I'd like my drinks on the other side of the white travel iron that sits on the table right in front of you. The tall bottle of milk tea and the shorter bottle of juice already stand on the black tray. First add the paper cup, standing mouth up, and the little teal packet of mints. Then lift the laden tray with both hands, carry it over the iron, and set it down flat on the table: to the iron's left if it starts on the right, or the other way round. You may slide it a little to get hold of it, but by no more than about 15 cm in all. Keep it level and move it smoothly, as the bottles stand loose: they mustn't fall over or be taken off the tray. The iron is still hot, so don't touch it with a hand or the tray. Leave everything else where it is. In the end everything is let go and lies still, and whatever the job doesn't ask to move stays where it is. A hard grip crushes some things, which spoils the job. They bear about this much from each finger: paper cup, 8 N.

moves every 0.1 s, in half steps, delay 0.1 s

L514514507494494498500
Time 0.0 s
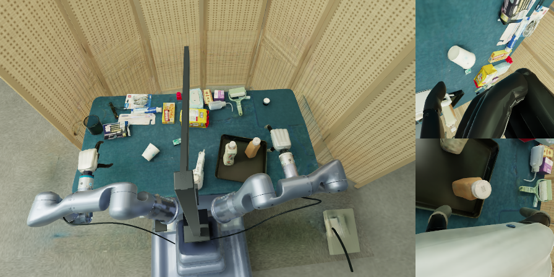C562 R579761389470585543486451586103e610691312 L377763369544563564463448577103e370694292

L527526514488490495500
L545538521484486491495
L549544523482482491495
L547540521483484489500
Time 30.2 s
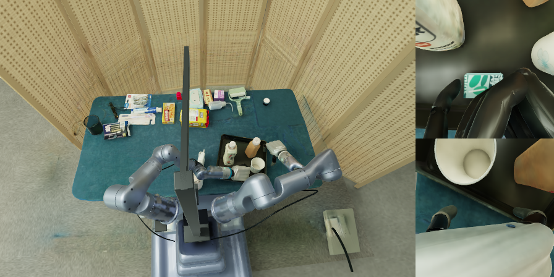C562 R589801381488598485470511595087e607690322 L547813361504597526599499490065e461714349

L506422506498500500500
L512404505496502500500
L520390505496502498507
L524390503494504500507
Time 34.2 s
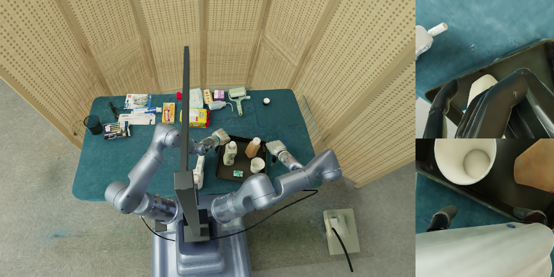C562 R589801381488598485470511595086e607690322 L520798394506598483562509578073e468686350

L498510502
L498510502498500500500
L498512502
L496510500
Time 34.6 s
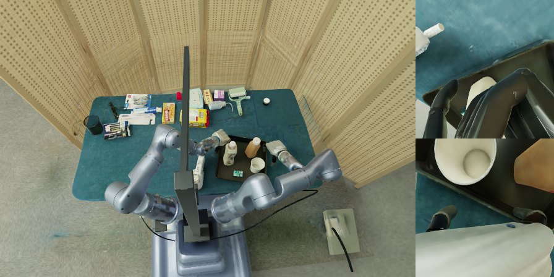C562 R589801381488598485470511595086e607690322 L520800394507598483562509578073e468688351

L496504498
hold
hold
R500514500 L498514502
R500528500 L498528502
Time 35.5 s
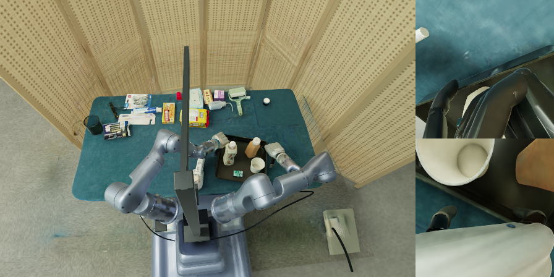C562 R589809382488598485470511595086e607698322 L521809394507598483562509578073e468696350

R502518498500510498481 L496518500500490502489
R502506498498522498481 L496508498500478502489
R496500498498518502460 L500500500502484502460
R500500496498508502460 L500500500500496500460
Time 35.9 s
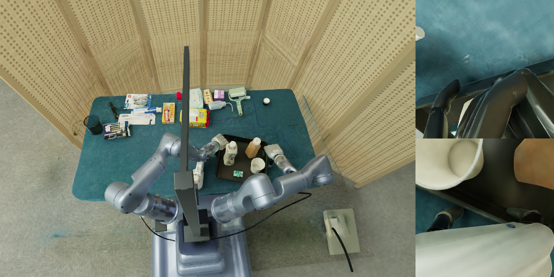C562 R589812382488598486477511597056e607702321 L520812394507598483555510583056e471700347

R506502494500502500460 L498500502500500500460
R504502496498504502468 L498500500498498500467
R504502496498502500469 L498500500498498500467
R504502496498502500470 L498500500498498498468
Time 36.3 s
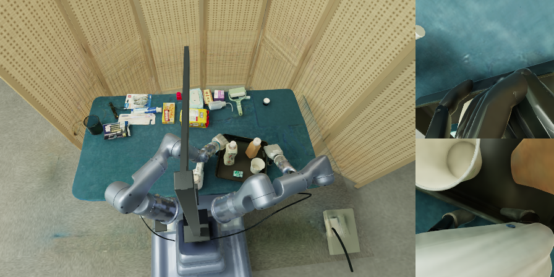C562 R588812382488598486478511597036e607702321 L520812394506598484555510583037e473700347

R504502496
R504502496506502498490 L498500500508498498490
R504500496514502499490 L500500500516498497490
R504496498520502499490 L500496502520500497490
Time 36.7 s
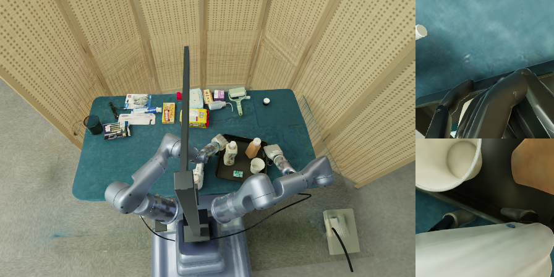C562 R588812381489599489478508597034e607703320 L520812394508599487554507584035e473700346

R504494500520502497473 L500492502520500497470
R504484504514502497475 L502482504512500497471
R504474506506502498476 L504474506506500498472
R505458512504502500477 L505460512504500498472
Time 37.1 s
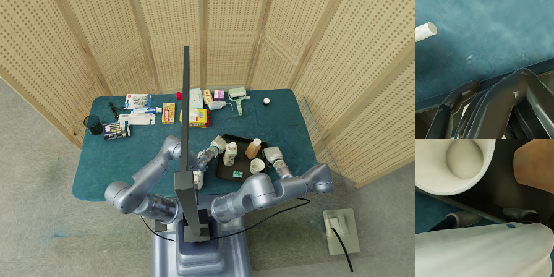C562 R588811380490599497478501598029e607706316 L519811393509599495554499584032e474701345

R505450514506502500477 L507450514504500498472
R505464514 L505464514
R505480514 L505482510e492494508
R503488510 L504492508
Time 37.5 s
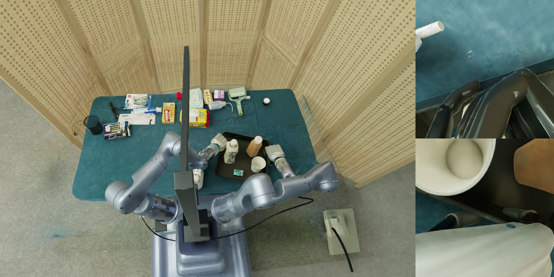C562 R589806380490599497478500598029e609701315 L520806393509600496555499584032e474696346

R503490510 L504492508
R503488512 L504492508
R501488512 L502492508
R501490510 L502494508
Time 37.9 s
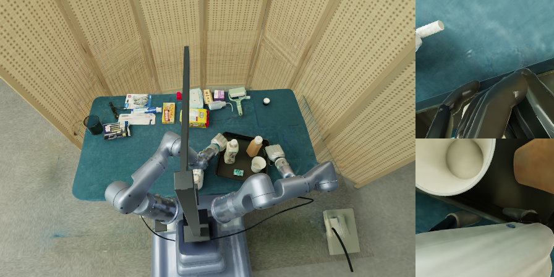C562 R589806380490599498478500598029e609701315 L520805393509600496554498584031e473696347

R502494508 L502496504
R502496506
R500496504
R500496504
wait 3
R498492504 L498494502
R496486508 L496488504
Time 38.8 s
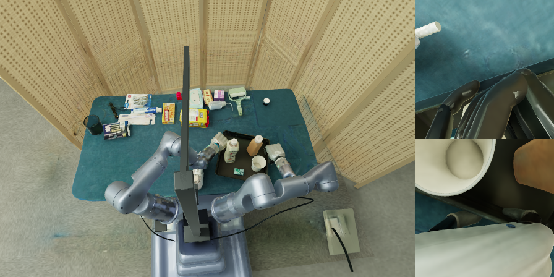C562 R589805381490600499479499598029e609701315 L520804394509600497554497584031e473695347

R489470515 L489472511
R485458521 L485462515
R480440533500498500490 L481442525502498500490
R476428537 L476430529
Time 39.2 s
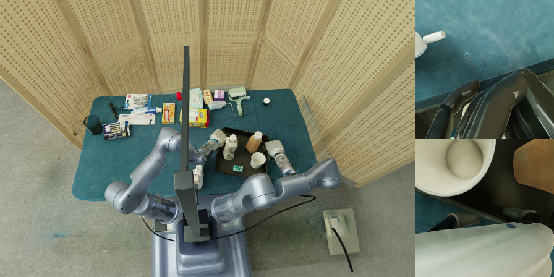C562 R586796385491600499478499598029e608693318 L517796398510599497553497585031e469687349

R464418542500496500490 L462418534502498500490
R449414543 L448414533502498500490
R440438531500494502490 L439438517500496500490
R437464516500494502490 L436462502500496500490
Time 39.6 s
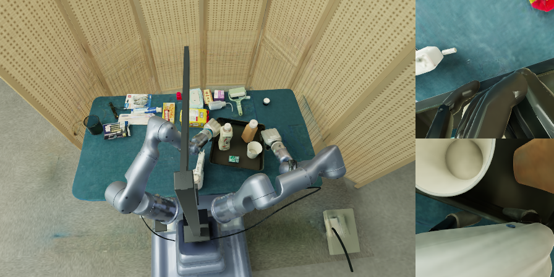C562 R578781393491600500476498597029e606682322 L509782404510599499551496586031e463675351

R435478508498494500490 L432478492500496502490
R460484508 L458484500
R460492506500496500490 L458492496502496500490
R442500501500494500490 L441500485500494500490
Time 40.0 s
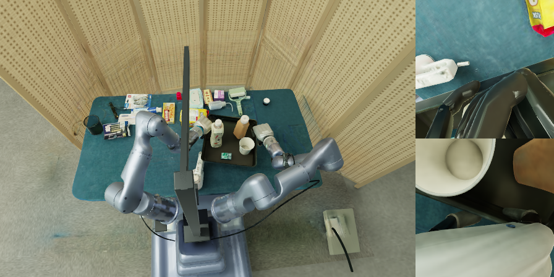C562 R567777395491600500472498596029e604679327 L498777404510599499548496588031e455668353

R430502500500492502490 L427500482500494502490
R452500501 L453498489
R452500501500496500490 L453500489500496500490
R440500501500494500490 L439500485500496500490
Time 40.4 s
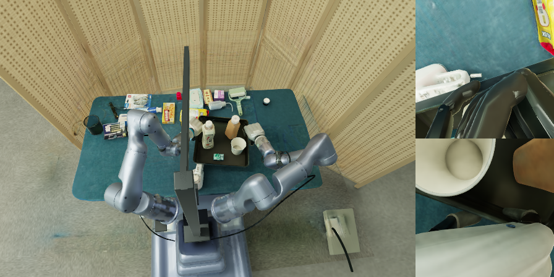C562 R556776396490600499468498595029e601681333 L486777401510599499544496590031e449667354

R430502500500492500490 L429502482500494500490
R452500501 L453500489
R452500499500494500490 L451500487500496502490
R438500501502492500490 L439500485500496502490
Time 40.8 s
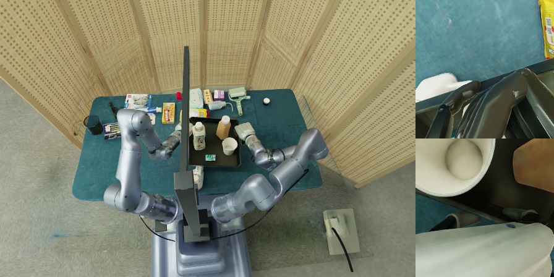C562 R544776396490600499465498593029e596684340 L474777398510599500540496591031e441666356

R428502502502492500490 L427502482500494502490e446506505
R450500503502494500490 L451500489
R450498503500494500490 L451500487500496500490
R438496503502492500490 L439500485502494500490
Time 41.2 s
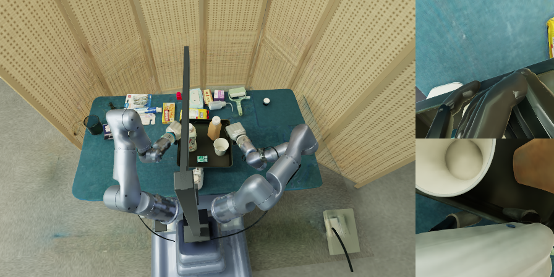C562 R533777396490600498461498592029e590688347 L463777395510600500537496593031e432667356

R426500502502492500490 L427502482502494500490
R450500501 L451500489
R450498503502494500490 L451498489500496502490
R438498504502492500490 L439498485500494500490
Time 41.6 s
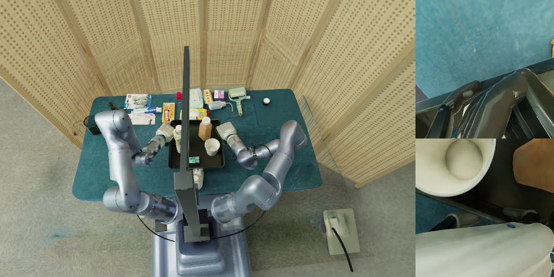C562 R521777396491600498457498590029e583691353 L451777393510599501533496594031e424668356

R424498504502490500490 L427500482500492500490
R450498505502494500490 L451500487
R450498505502494500490 L451500487500496502490
R434498504502492500490 L439500485500494500490
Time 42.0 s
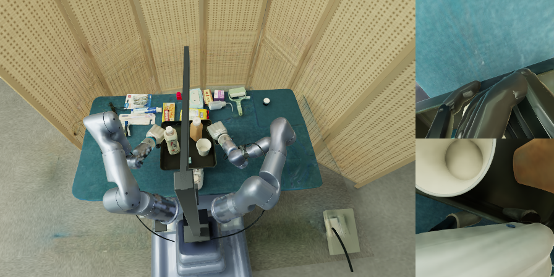C562 R509777396491600498453498588029e574694358 L440777390510599501529496596030e415668353

R424498504502490500490 L427500482500492500490
R448498503502492500490 L451500487
R448498503502494500490 L453500487502496502490
R434498504502492500490 L439500485502494502490
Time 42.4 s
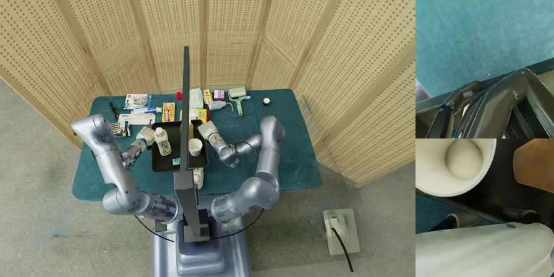C562 R498777396491600497450498586029e565695361 L428777387510599502525496597030e407667350

R424498506502490502490 L427500482500492500490
R448498505502494502490 L451500487
R448504501502494500490 L451506485500496502490
R436508500502492500490 L439512483500494502490
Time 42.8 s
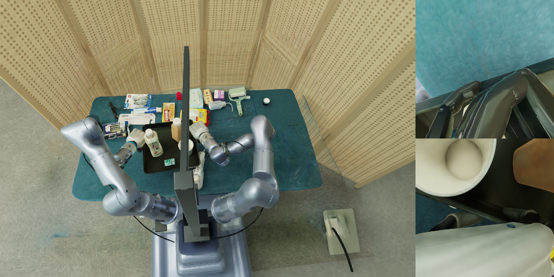C562 R486777396491600497446497584029e556697363 L417777385510599503521495598030e401667346

R424510502502490500490 L429512480500494502490
R448506501502494500490 L453508485
R452518499502494500490 L457520486500496500490
R444534499502494500490 L449536483
